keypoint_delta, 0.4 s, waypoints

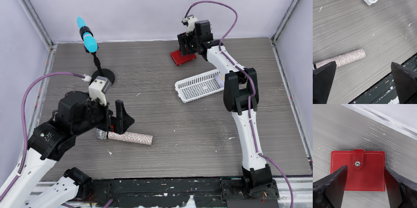R 122 891 810, -37 57 73, 89 -1 45, 56. L -133 705 355, 57 51 64, 82 -34 -46, 90. Camera 960, -2 87 49, 100 2 0

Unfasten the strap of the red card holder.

R482520508504508496505509495 L500500500
